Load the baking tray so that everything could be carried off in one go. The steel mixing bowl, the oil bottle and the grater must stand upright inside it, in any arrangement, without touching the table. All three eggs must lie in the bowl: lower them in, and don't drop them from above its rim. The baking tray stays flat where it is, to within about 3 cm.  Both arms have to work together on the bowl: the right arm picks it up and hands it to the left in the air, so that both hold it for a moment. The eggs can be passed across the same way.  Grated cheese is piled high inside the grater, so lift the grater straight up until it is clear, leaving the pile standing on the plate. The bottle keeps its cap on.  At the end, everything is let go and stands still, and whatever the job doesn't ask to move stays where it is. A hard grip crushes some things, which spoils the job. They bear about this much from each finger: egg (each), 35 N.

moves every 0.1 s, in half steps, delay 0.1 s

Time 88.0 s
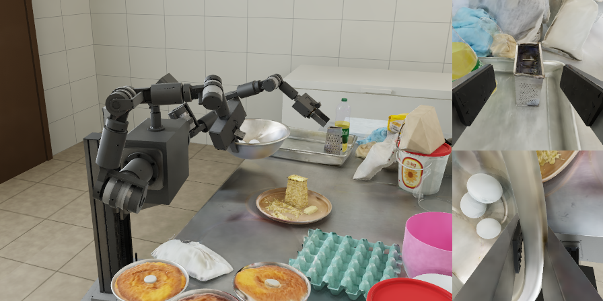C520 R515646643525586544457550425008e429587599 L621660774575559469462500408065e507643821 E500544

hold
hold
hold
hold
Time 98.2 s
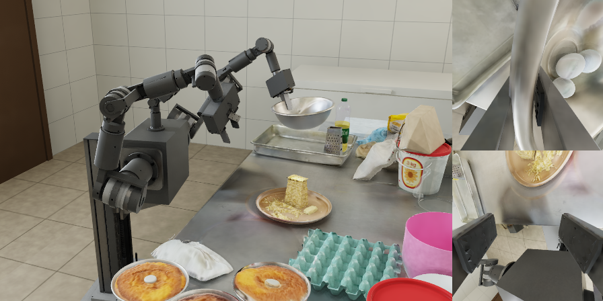C520 R510629635526586544457551426063e428587594 L577647783532587463544452425008e497615812 E500544

L465592708497472515492e484544556
L460574648498482513492e491534538
L470546583498490509492e495520519
L489518526499496504492e497506507
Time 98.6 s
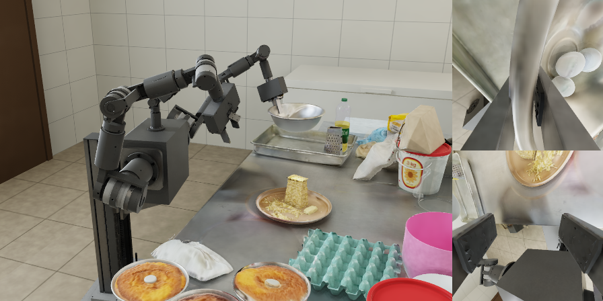C520 R510629635526586544457551426063e428587594 L570664825529590467562456435008e494623823 E500544

hold
hold
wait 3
L500512500
L500524500
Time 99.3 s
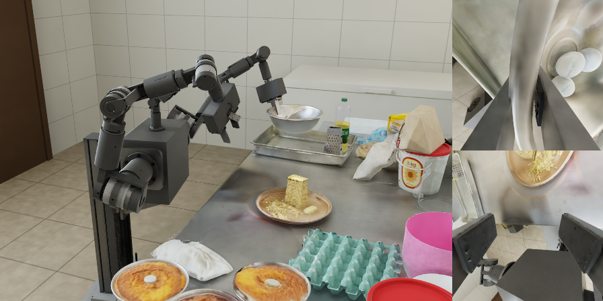C520 R510629635526586544457551426063e428587594 L570665825529590467562456435008e494624824 E500544

L500528500
L500528500
L500528500
L500530500
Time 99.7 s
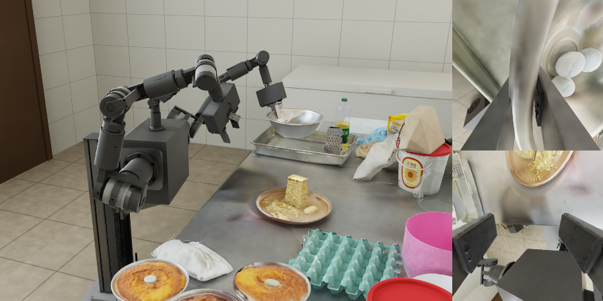C520 R510629635526586544457551426063e428587594 L570671825529590467562457435008e491628828 E500544

L500528500
L500520502
L500520502
L500526500
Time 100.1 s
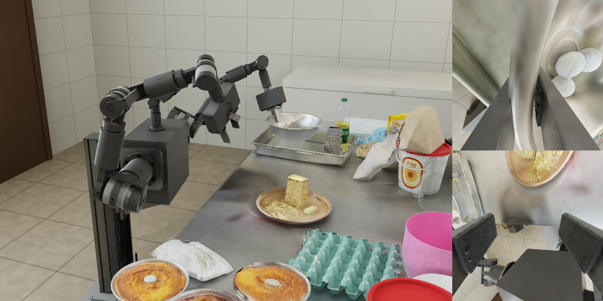C520 R510629635526586544457551426063e428587594 L570676825529590467563456435008e489632832 E500544

L500530500
L500528500
L500528500
L500528500
